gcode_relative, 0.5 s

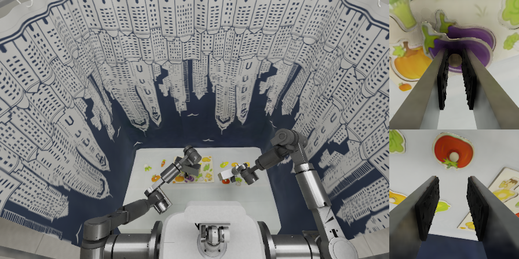R 491 -156 79, 32 12 -94, -35 94 0, 26. L 504 113 42, -3 5 -100, -36 -93 -3, 12. Camera -114 46 1277, 65 1 -76, 1 -100 -1

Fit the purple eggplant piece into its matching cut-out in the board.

T1 G91 G1 X0.0 Y0.0 Z0.0 A0.0 B0.0 C0.0 S25.9
T2 G91 G1 X0.5 Y-11.7 Z-0.9 A0.1 B0.0 C-1.4 S6.9
